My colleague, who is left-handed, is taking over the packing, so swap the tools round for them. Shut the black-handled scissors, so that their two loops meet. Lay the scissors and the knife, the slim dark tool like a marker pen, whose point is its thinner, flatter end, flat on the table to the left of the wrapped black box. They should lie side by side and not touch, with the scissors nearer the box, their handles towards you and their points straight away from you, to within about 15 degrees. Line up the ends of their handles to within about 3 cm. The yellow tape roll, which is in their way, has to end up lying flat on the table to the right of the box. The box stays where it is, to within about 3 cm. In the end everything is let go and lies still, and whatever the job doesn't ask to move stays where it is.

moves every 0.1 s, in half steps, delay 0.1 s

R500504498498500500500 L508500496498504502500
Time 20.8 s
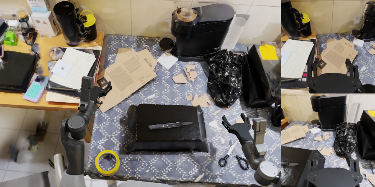C561 R599742360485528595599502515073e583765235 L462743402523528593597499476072e438767273

R502506494496502500500 L514502492496506504500
R504514488490502500500 L533502481492514510500
R506520484486504500500 L547502473490520514500
R509528478480506497500 L557500469488524518493
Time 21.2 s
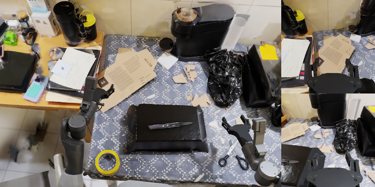C561 R600745358486533593599503514073e584765234 L467744399528534590595503469072e435766275

R511534472476506497500 L563502466485528520493
R511534470476506497500 L565500464485528520492
R511536470474506499500 L561500466485526520495
R511536470474506499500 L563500466486528518494
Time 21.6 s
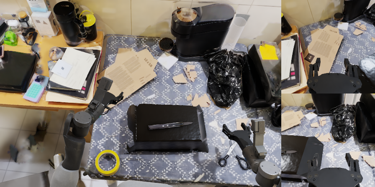C561 R602752352490549586599505509073e589762232 L480746392540548579587509451064e426760282

R511536470474506497500 L555508465483528526500e374378583
R511542468472508497500e622402439 L557512461481530528494e402368590
R511552460466508497500e613398453 L555510461481530530495e436368586
R513560456462508497500e597400470 L551506469485528528493
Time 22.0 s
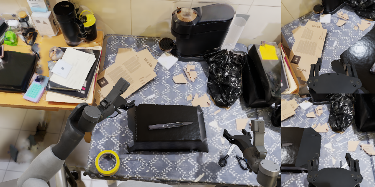C561 R604758348493561579600506504073e602752226 L494747383548562562573511432057e408742296

R517560454462508497500e578412486 L555500471489526524495
R517552460466508495500e558430499 L557502469487526522494
R515546466470508497500 L555502471487526522500e518390562
R513542468472506499500 L557504471487526522495
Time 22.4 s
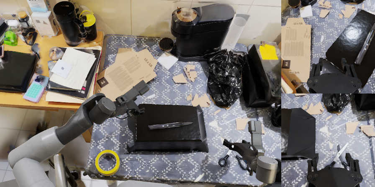C561 R606767340498577564600505497073e616738223 L504749376548574547558513419051e406723309

R513538470474506497500e538446515 L555508471487526522500
R510522484484504498500e532448507 L534504483492516512500
R509526480484504498500 L532510487494514512500
R511534472478506499500 L547522473488522516500e553440531
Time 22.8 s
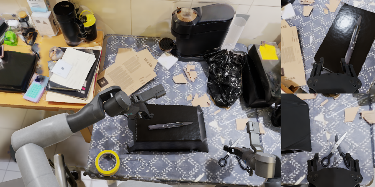C561 R608775334501587549600503492073e623727226 L515751369544584530541511409046e414705319

R509526480484504500500e530434515 L537514479492516512500e541442523
R510520486486504498495e532422519 L528510491494514512500
R509524480482504498495 L532516483492516514500
R511524480484504498500 L537516481492516514500
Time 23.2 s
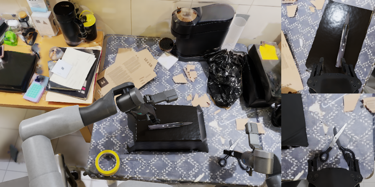C561 R609780330502593538599502489070e629716229 L524755364540590517527506404046e423696324

R508514490492502500500 L520510491496510508500e534452507
R506510494494502500500e510460512 L516506494498506506495e528450503
R504508494494502500500e512452516 L512508496498506508495
R506510490494500498500 L516508490496508506500
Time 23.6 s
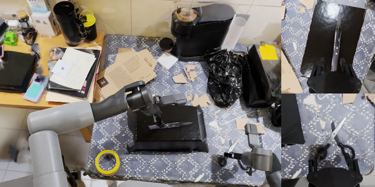C561 R610783328503595531599501487068e631708232 L529757361536593510520503402043e431688326

R504508492494502500500 L512506494496506506500e530464501
R502506496 L512504496498506504500e530456497
R504506496496502498500 L508504500500504506500
R504506496 L506506498498504506500
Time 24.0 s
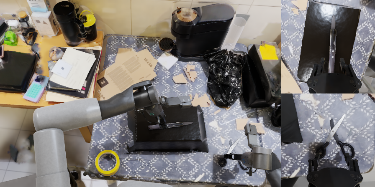C561 R610784327503596528599501486068e632704234 L532758359534594506515501401042e436682326

R504506496496500500500 L510506494498506504500
R504504496e502482510 L508504498e524468495
R504502498 L504500500e516470494
L496498508
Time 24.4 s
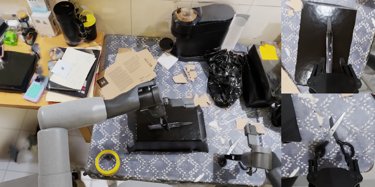C561 R610785326503597526599500486068e632701236 L534760357532595502512499401042e441679326

L498500504
hold
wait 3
L504504502
L508508502
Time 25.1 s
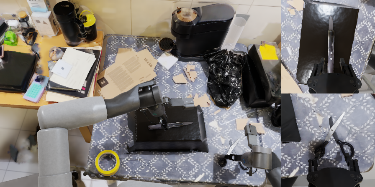C561 R611785326503597526599500486068e632700236 L533759358531595504512500401042e441677326

L508512502
L506510500e516484496
L506510500e520480495
L504508506
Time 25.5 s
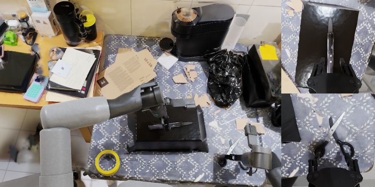C561 R611785326503597526599500486068e632700236 L535761358531595503512500401042e444677326

L506512504
L506508502
L506510500
L508512500498498500500e518494498
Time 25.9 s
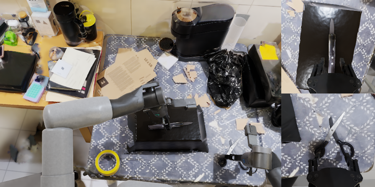C561 R611785326503597526599500486068e632700236 L536763360531595504512501401042e446676325

L508514500e520494499
L502506504
L504506502
L508510502
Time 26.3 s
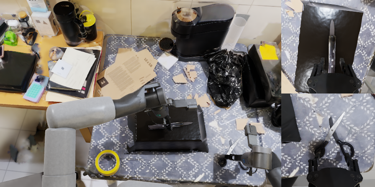C561 R611785326503597526599500486068e632700236 L537764360531595504513500401042e448675325

L510514502
L506510500
L504510500
L502514500
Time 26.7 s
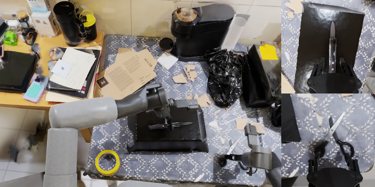C561 R611785326503597526599500486068e632700236 L539766360531595504513500401042e450676326

L502514498
L502514498
L502516500
L500514500
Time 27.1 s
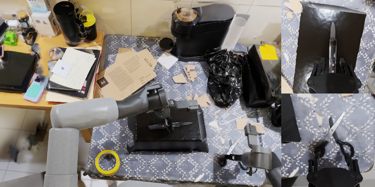C561 R611785326503597526599500486068e632700236 L539768360531595504513500401042e451677326

L498512498
L500510498
L500510498
L500510498
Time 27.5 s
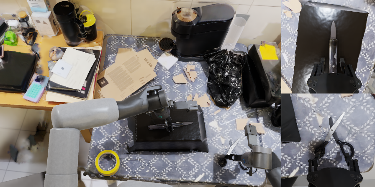C561 R611785326503597526599500486068e632700236 L539770360531595504513500401042e451678326

L500500500
hold
hold
hold
L500504500500500500487
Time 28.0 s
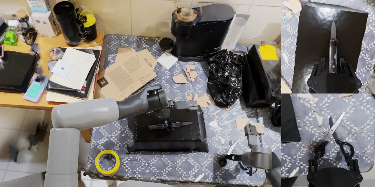C561 R611785326503597526599500486068e632700236 L539770360531595504513500401042e451679326

L500506500500500500487
L498508500500500500475
L498510500500500500482
L498508500500500500477
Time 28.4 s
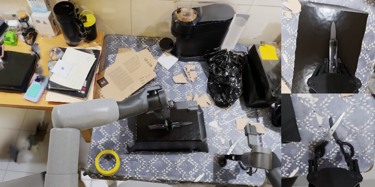C561 R611785326503597526599500486068e632700236 L539770360531595504513500401021e451679326

L498506500500500500481
L498506500500500500482
L498506500500500500482
L498504500
R502506508 L498498500
R506512518 L496490500
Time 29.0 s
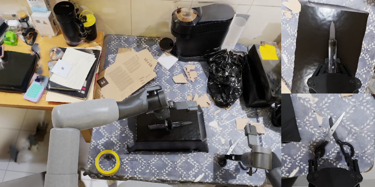C561 R611785326503597526599500486068e632700236 L539771360531595504513500401020e451679326

R509524522498502498500 L494480500
R511530526 L496472500
R508522512 L500480498
R508522508498502498500 L500482498
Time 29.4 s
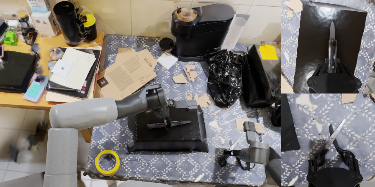C561 R612789332504596526599500485068e632689247 L538768361531595504513500401020e450677326

R506522514 L500480498
R508522514 L500478500
R504512508 L502486498
R502510504 L500488498
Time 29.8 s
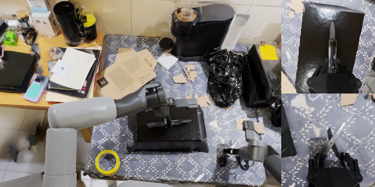C561 R613793335505596526599500484068e631685254 L538765361531595504513500401020e449675325

R502512506500502500500 L500486498
R502514506 L500486498
R502512506e500512508 L502486498
R502508504e502516500 L502490498
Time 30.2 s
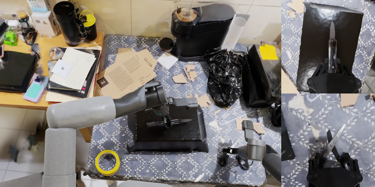C561 R613795336505596526599500483068e631684257 L538763360531595504513500401020e449674325

R502510502 L502488500
R502512502 L500486498e502484494
R502508502 L500488500e504484494
L500494500
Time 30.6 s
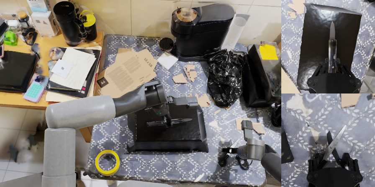C561 R614797337505596526599500483068e631686258 L537761360531595504513500401020e449673324

hold
L502498498
L502498498
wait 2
R498502498500502500477
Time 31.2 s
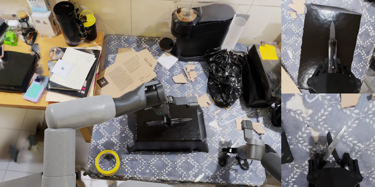C561 R614797337505596526599500483068e631686258 L537761360531595504513500401020e449672324

R498500498500502500477
R494502496498500502466
R494502496498498502477
R498502498498500500475
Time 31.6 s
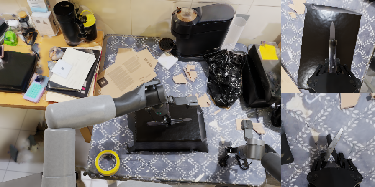C561 R613797337505597526598500483034e631686258 L537761360531595504513500401020e449672324

R502502500500502500485e502514494
R502500502502500500486e504514492
R502500502500500500490
R502500500500500498490
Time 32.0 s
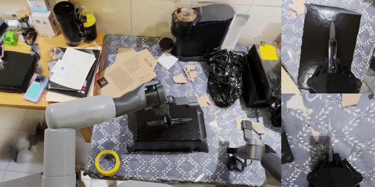C561 R613798337504597526598500483018e631688257 L537761360531595504513500401020e449672324

R502500500500500498490
hold
R498498500500500500514
R500496500
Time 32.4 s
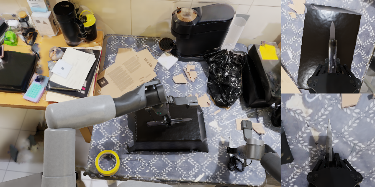C561 R613798337505597525598499483019e631687258 L537761360531595504513500401020e449672324

R500494506500500500510
R502494510
R504494516e500506504
R504496516e500508506
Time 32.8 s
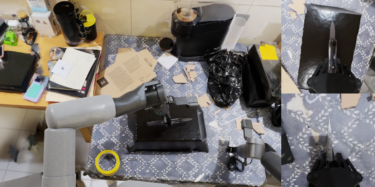C561 R613797338505597525598500483030e631687258 L537761360531595504513500401020e449672324

R504498516
R502500514
R502500508
R502498504
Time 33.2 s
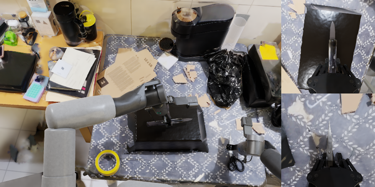C561 R614797340505597525598499483030e631688260 L537761360531595504513500401020e449672324

hold
hold
R494498504
R490498506
R490500504
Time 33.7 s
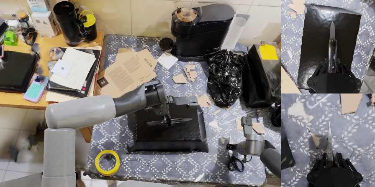C561 R614797340505597525598500482030e631688260 L537761360531595504513500401020e449672324

R494502502
R496504500
R498506502e502514496
R498506502e502516494
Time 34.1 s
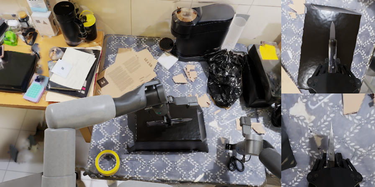C561 R613797341505597525598499482030e630688261 L537761360531595504513500401020e449672324

R500506500
R500508498
R502510498
R500500500
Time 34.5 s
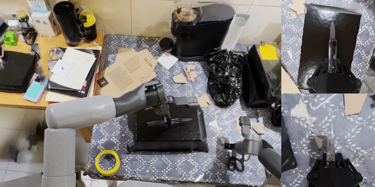C561 R612798342505596526598500483030e631690261 L537761360531595504513500401019e449672324

R500500500500500500500
hold
hold
R498504500500500500494
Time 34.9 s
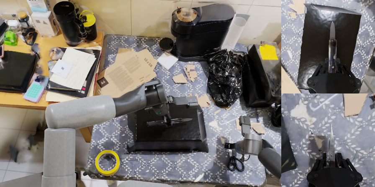C561 R612798342505596526598500483030e631690261 L537761360531595504513500401019e449672324

R498506500500500500494
R500508498500500500482
R500508496500500500485
R498506496498500500480
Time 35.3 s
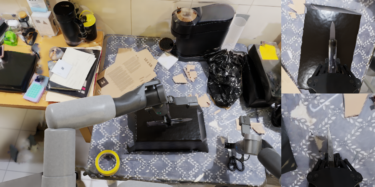C561 R612798343505596527598499483021e631690262 L537761360531595504513500401019e449672324

R498506494498500500480
R498506494498500502480
R500506494
R500506494
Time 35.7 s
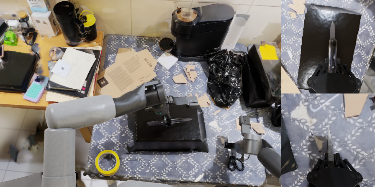C561 R612798343505596527598500483020e630690262 L537761360531595504513500401019e449672324

R500492494
R500478494
R500456500
R498442504
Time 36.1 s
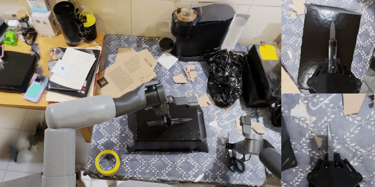C561 R612795341505597525598500482020e631689260 L537761360531595504513500401019e449672324

R498462508
R498486508
hold
hold
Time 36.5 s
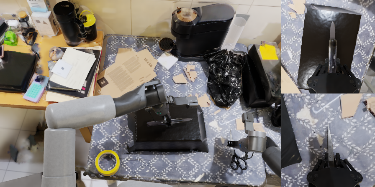C561 R612790342505596526598500482020e631689257 L537761360531595504513500401019e448672324

R498496502 L488500500500494500490
R498494502 L476498499500490500490
R498492502502498498490 L450496501500482500490
R500490500 L434496502500476500490
R500492500 L444498501500482500490
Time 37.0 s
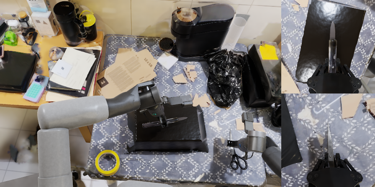C561 R612789342505596526599500483020e631689257 L532761360531595506520500402019e443672324

R500488502 L444496499500482500490
R498486502502498500490 L434496500500476500490e448478481
R498484502 L428496502500474500490e447474477
R498484502502496500490 L424496504502474502490
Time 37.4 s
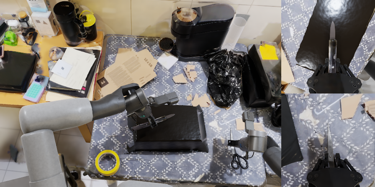C561 R612786342505596527599499484020e632689255 L518760360530595511538499408019e430669321

R498480502 L424496502502474502490
R498480502 L430498502500476500490
R498476504502496500490 L430500502500474500490
R498474504504496500490 L426502502500472500490
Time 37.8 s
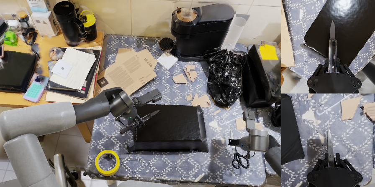C561 R612783342505596528599499486020e632689253 L503759360526595517555500417019e420667316

R498474504e502510482 L432504500500476500490
R498474502504496500490 L432506500500476502490
R496472502504494500490 L430506500500472502490
R496474502 L438504500502474500490e451520475
